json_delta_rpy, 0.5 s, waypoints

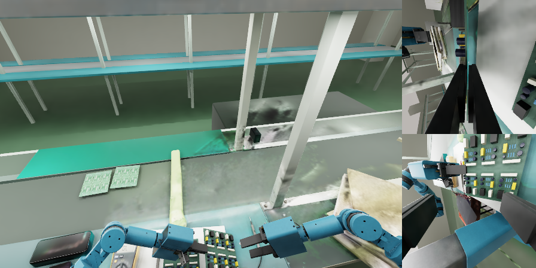R 332 -145 140, -4 88 -47, 1 -47 -88, 71. L 358 -2 76, 4 -88 -47, -3 47 -88, 2. Base. Camera 56 -1 773, 81 1 -58, 0 -100 -1

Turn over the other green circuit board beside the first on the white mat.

{"right": {"grip": 1.00}, "left": {"position": {"x": -2.9, "y": 0.7, "z": -6.8}, "rotation": {"roll": 0.3, "pitch": 0.4, "yaw": 0.0}, "grip": 0.00}, "base": {"forward": -0.1, "left": 0.0, "turn_left": 0.0}}
